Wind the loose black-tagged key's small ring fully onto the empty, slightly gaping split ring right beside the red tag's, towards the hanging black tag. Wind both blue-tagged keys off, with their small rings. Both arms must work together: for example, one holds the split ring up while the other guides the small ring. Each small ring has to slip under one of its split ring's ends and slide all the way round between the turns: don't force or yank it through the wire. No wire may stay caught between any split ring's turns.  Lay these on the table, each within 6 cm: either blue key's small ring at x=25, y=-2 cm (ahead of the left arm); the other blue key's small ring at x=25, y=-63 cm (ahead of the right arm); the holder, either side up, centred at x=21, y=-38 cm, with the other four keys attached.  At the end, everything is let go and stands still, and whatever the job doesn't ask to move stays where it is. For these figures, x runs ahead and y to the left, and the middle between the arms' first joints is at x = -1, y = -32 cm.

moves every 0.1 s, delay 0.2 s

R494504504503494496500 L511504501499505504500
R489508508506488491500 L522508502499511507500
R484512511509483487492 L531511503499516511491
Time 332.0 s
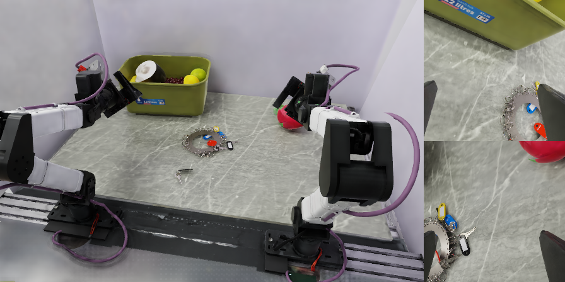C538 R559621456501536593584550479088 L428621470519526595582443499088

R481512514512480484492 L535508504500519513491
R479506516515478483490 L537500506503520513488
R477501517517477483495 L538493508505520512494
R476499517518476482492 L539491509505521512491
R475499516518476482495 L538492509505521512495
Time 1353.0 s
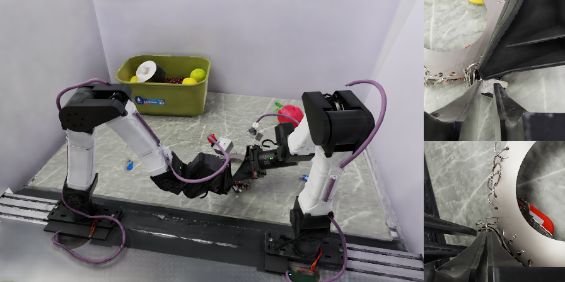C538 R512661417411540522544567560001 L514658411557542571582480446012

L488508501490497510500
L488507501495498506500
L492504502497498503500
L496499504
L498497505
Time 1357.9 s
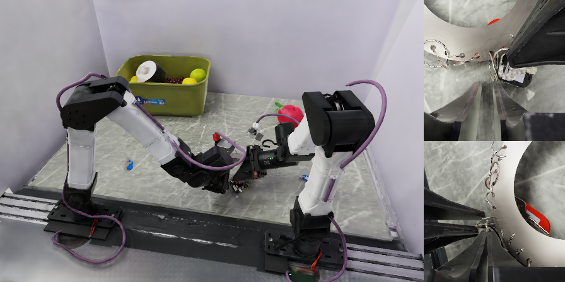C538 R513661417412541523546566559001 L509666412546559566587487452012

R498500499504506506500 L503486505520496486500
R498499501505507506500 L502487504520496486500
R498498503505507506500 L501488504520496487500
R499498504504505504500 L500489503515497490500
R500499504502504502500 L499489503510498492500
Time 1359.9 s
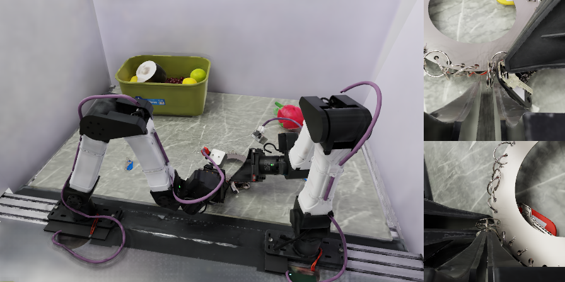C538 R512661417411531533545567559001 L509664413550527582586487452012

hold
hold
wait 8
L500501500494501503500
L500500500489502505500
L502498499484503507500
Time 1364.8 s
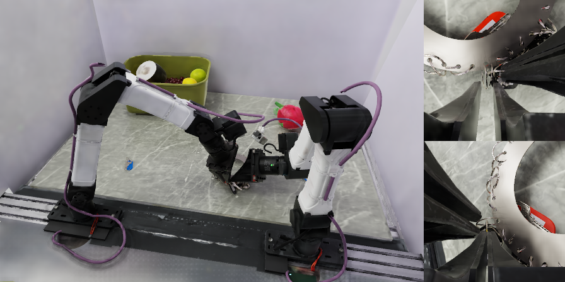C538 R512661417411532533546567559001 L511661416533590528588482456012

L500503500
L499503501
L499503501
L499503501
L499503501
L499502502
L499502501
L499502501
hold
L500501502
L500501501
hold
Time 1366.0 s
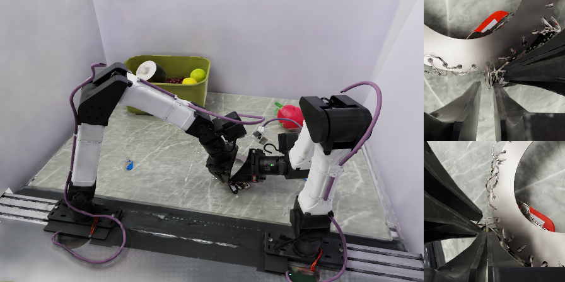C538 R512661417411532533546567559001 L511662416532590528588483455012

R500499500500499501508 L500502500
L500502500
L500503499
L500504498
L499504498499500501495
L499504498499500501495
L498504498
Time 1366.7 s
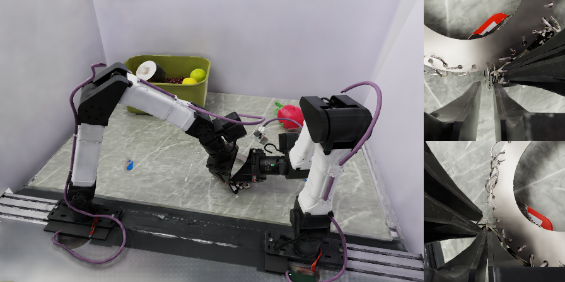C538 R512661417411532534546567558002 L511662416533590529588483455011

L497505497
L497505497
R499499499 L496505498
R499498500 L496504498
R499498500 L496504498
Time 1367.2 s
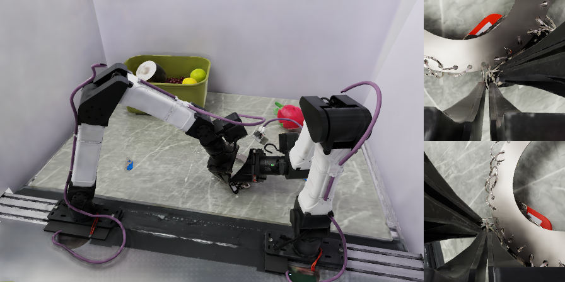C538 R512661417411532534546567558002 L512662415533590529587482455005

R499498500 L497503497
R499498500 L497503498
R499498500 L497503498
R499498500 L496503498499500502496
R499498500 L497503498
R499498500 L496503498
R500498500 L496503498
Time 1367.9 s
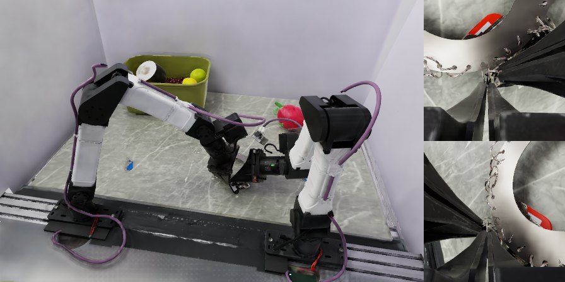C538 R512661417411532533546567558002 L512662415534590529587482455003

R500498501 L496503498
L496503498499500502508
R499498500 L496502498
R499498500 L496503498
L496503498
L496503498
L496503498
L496503498
L496503498
L496503499
L496503499
L496503498
L496503498
L496503498
L496503498
L496503498
L496502498
L496503499
R500499500501500500490 L496502498
L496502498
L496503498
L496502498
L496503499
L496502498
L496502498
L497502498
L496503498
L496503499
L496502499
L496502498
L497503498
L497502498
L496503498
L496502498
L496502499
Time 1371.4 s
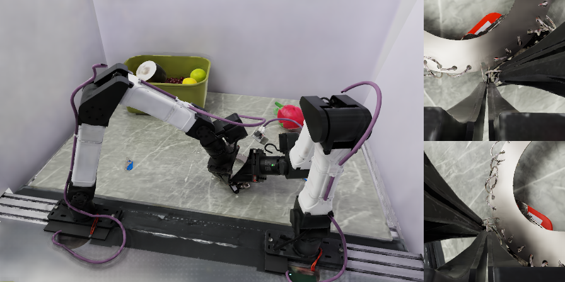C538 R512661417411532533546567558001 L512662415533590529587482455003

L496502499
L496501498504499499500
L496500497509498496500
L496499498513498494500
L495498499516497493500
L496497500517497493500
L496496500517496492500
L496495500516496492500
L496494499516496492500
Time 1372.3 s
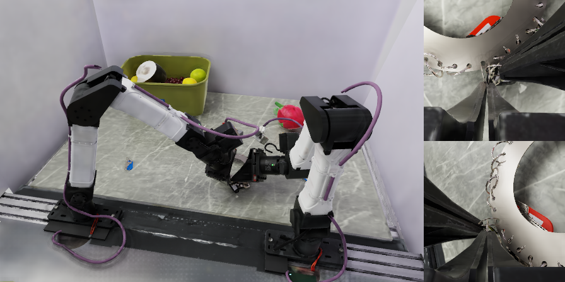C538 R512661417411531533545567559001 L511662414540580545587483453003

L497494499516497492500
R500502500 L497493499516497492500
R500502500 L497493499510498494500
R501503500 L498493500505500496500
R501503501 L499493500
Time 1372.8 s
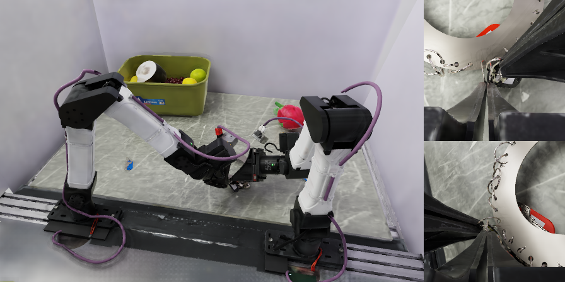C538 R512660417410530533544566560001 L511662414544564563587485454003

R501504501 L500493498
R501504501 L500493498
R501504501 L500493498
R501504501 L500493498
R501504501 L500494498
R502504501 L500494498
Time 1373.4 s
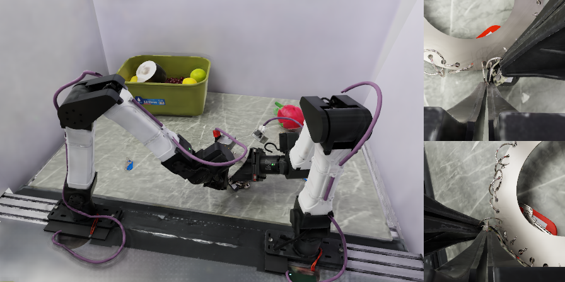C538 R512660417410530533544567560001 L510662413545561565587485454003

R502504502 L501494499
R503504502 L501495500
R503504503499502498499 L502495500
R503505503499502498499 L502496500
R503505503499502498499 L502496501
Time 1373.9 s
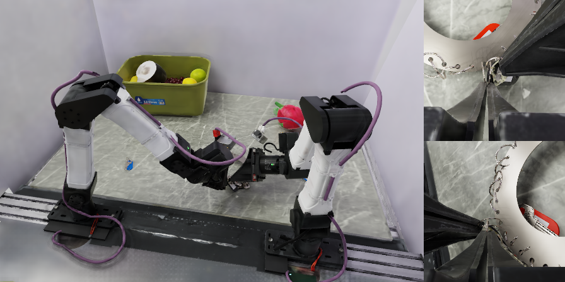C538 R511660416410529531543567560001 L510661413546562564586485452003

R503505503500503498499 L502496501
R503505503500502498499 L502496501
R503504502500502498499 L502497501
R503504502500502498499 L502497501
R502504502 L502497501
R501504501 L502497501
R501504501 L502497501
R501503501 L502497501
R502503501 L502497501
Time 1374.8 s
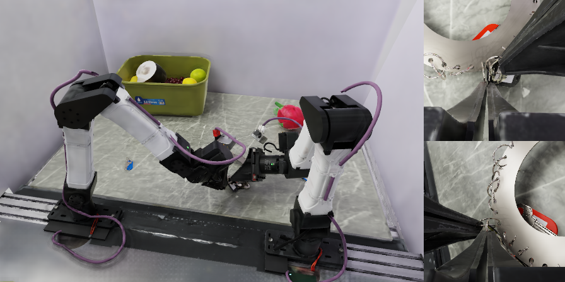C538 R511660417410530531543568560001 L510661413546562563586485452003

R501502500 L502497500
R501502500 L502497500
L502497500
L502498500
L502498500
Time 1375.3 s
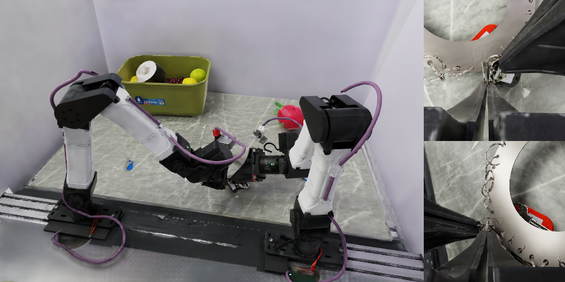C538 R512660417410530532544567560001 L510661413546562563586485452003

L502498500
L502498500
L502498500
L502498500
L502498500
L502498500
L502498500
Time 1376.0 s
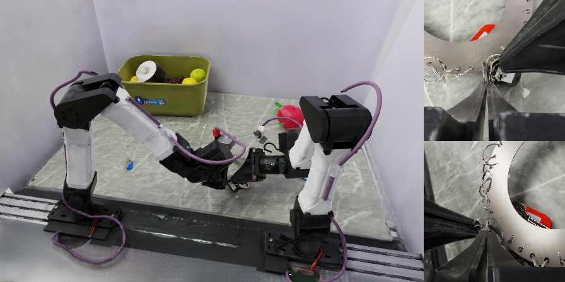C538 R512660417410530532544567560001 L510661413546562563586485452003

L502498500
L502498500
L502498500
L501498501
L501499501
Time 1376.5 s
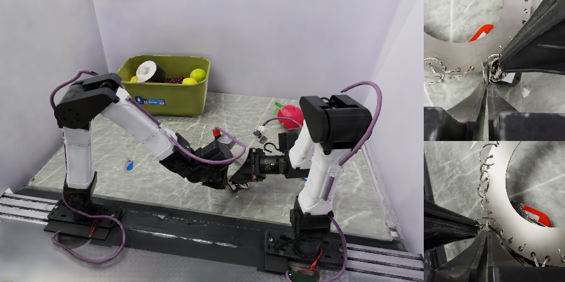C538 R512660417410531532544567560001 L510661413546562563586485452003

L501499501
hold
L501499500507498496500
L501500499513498493500
L501501500519496490500
L500503499523496488500
L501504500525496487500
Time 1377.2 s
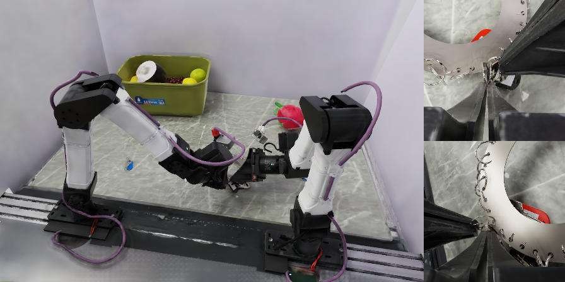C538 R512660417410531532544567560001 L510660413547557567587485452003

L502504501525496487500
L502502501525495486500
L501500501524495486500
L500500500517497489500
R499498499 L500498499510499492500
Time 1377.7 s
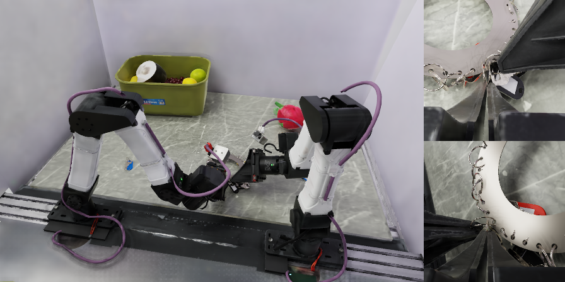C538 R512661417411532533546567559001 L510662412550529582587488452003

R498498498 L500496499504501495500
R498498498 L500498499502502496500
R498498498 L500501498501502497500
R499499498 L500502497500502497500
R499500498 L500502497500502497500
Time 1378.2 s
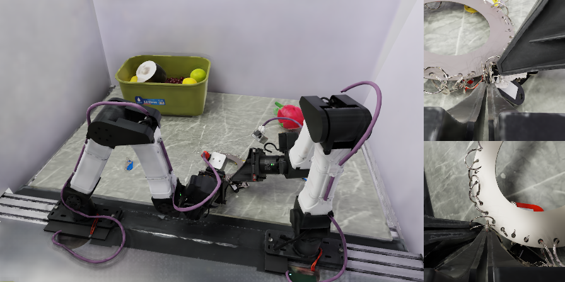C538 R512661418411531533546566560001 L510661412548517586588490453003

R499500498 L500502497
R499500498 L501502498
L501502498
L501502498
L501502498
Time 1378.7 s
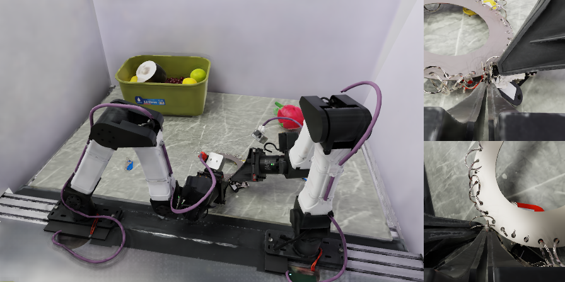C538 R512660418411531533545566560001 L510661412549515586587487452003

L501502498
L501502498
L500502499
L500502499
L500502499
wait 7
R500500500500498500499 L500502500498499502500
R500499501500496500500 L500502501496497502500
R500498503500494500499 L501502502495495503500
R499495505502492500499 L501498505494493503500
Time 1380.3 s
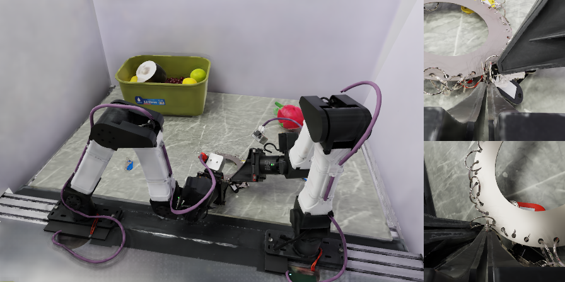C538 R512661417411531532545568558001 L510662412550516585586487451003

R499493506504493501500 L500494506496493501514
R499492506505495501499 L500492506497494500508
R499492505506496501500 L498492507499495499505
R499493505505497501500 L497492507500496500500
R499493506505498501500 L497490508501496499500
